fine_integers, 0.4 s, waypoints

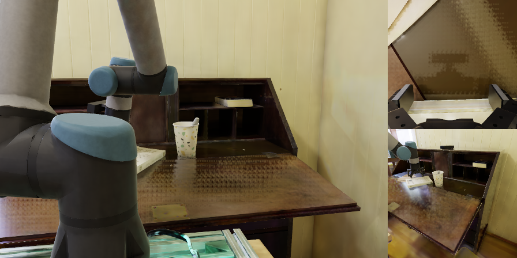R 527 19 19, 11 16 -98, 88 -48 2, 85. Camera -480 -62 280, 97 -17 -18, -18 -98 0
52681,1901,1893,-26202,-15648,-2714,8481

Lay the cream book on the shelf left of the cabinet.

50082,602,1596,-26153,-15709,-2710,8457
